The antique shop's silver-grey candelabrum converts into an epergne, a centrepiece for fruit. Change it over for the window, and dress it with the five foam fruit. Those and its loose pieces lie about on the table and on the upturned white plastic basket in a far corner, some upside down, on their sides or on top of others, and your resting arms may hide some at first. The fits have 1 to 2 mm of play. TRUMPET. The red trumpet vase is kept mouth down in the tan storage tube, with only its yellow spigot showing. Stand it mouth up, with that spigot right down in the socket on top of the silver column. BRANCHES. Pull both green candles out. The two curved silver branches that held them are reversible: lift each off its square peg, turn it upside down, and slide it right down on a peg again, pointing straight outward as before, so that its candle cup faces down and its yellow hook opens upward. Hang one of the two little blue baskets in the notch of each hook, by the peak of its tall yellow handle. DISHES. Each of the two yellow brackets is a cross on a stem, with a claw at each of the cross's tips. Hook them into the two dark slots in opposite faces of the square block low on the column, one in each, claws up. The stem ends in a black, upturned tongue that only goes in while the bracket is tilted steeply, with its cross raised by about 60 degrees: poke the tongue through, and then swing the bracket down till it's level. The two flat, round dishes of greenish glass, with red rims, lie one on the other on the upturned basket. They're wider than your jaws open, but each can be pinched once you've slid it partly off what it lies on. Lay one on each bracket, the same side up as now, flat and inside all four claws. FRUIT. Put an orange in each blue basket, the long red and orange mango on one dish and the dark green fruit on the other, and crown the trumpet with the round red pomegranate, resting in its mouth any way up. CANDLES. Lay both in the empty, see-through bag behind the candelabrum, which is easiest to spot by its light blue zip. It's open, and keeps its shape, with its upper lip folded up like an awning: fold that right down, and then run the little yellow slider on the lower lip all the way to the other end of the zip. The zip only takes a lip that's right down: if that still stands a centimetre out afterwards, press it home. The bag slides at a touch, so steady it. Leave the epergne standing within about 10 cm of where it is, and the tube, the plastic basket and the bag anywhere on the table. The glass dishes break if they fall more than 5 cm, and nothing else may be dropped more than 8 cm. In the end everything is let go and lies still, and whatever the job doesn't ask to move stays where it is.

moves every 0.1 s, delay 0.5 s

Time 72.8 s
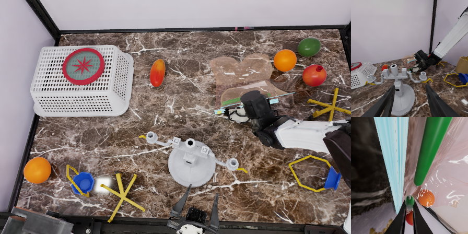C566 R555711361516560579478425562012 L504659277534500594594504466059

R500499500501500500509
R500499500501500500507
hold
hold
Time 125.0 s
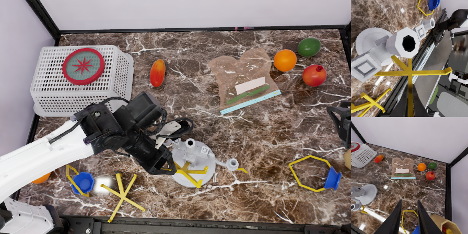C566 R578642319476558577595500530030 L486670289554579471553441439008

L488502477491502504493
L489502479491502504493
L489502479491502504493
L490502478491503504493
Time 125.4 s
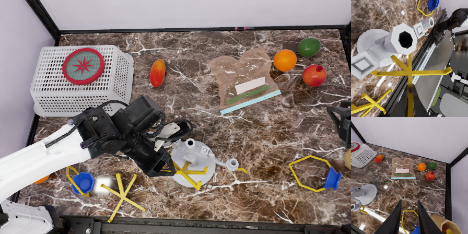C566 R578642319476558577595500530030 L486670289555579474553443437008

L490502478491503504493
L490501478491503504493
L490502478491503504493
L490502478491503504493
L490502478491502504493
L490502479491502504493
L490502481492502504493
L490502482492502504493
L491501483492502503493
L491503477493499501493
L490505472493497499493
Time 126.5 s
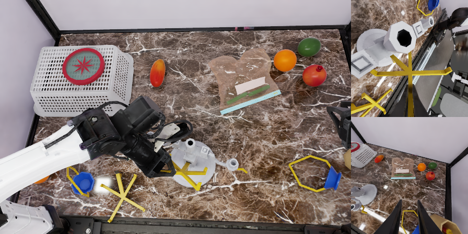C566 R578642319476558577595500530030 L486670289555579474552443437008

L492504476494497499493
L499499492498496498493
L509498513502496497493
L511503519503496498493
L512503522504496498493
L513504523504497499493
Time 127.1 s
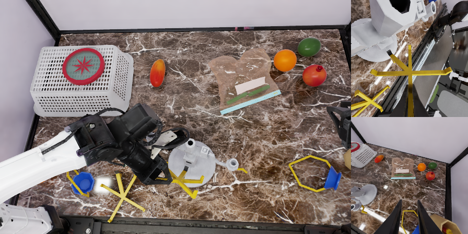C566 R578642319476558577595500530030 L482672282553579468553440440008

L513504526504497499493
L514502528505497498493
L514500528506497497493
L514498528506498497493
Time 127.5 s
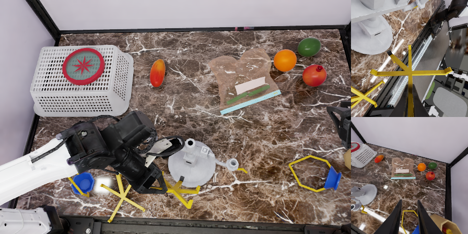C566 R578642319476558577595500530030 L480670278554577465552438442008

L514498528506498497493
L514498529506498497493
L513499530507498497493
L514498531508498497493
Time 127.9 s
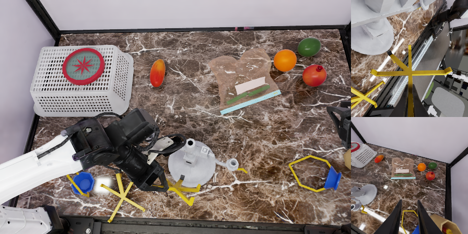C566 R578642319476558577595500530030 L481671280553577465554437444008

L513499529508499497493
L512500525508499497493
L510502522507499498493
L509502521507499498493
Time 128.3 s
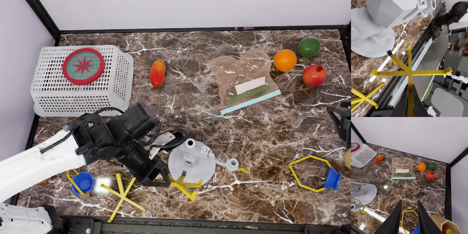C566 R578642319476558577595500530030 L482670282554577465554437445008

L509502521507499498493
L510502521507498498493
L509502519507498498493
L507501515506498498493
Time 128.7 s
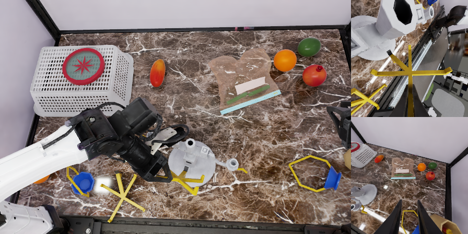C566 R578642319476558577595500530030 L484669285554577466554437444008

L505500511505499498493
L503499508504499499493
L502500504
hold
